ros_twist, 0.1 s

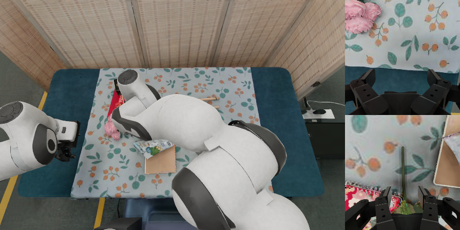R 557 120 61, 0 0 -100, -99 -17 0, 44. L 391 383 152, 0 0 -100, -100 -1 0, 85. Camera 194 -26 878, 41 0 -91, -3 -100 -1

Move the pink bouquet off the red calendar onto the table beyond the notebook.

right_twist: {linear: {x: 0.002, y: 0.001, z: -0.050}, angular: {x: 0.00, y: 0.00, z: 0.00}}
right_gripper: {position: 0.044}
left_twist: {linear: {x: 0.000, y: 0.000, z: 0.000}, angular: {x: 0.00, y: 0.00, z: 0.00}}
left_gripper: {position: 0.085}
